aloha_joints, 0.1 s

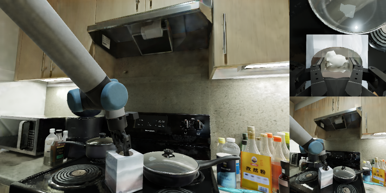R joints -213 -93 133 -145 -93 12, 433 -134 126, 19 -18 -97, -70 -71 0, 50. Camera -132 -323 303, 98 19 10, 18 -98 3
[-3.710, -1.621, 2.324, -2.531, -1.625, 0.205, 0.58]

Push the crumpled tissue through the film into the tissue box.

[-3.711, -1.635, 2.319, -2.513, -1.624, 0.200, 0.63]
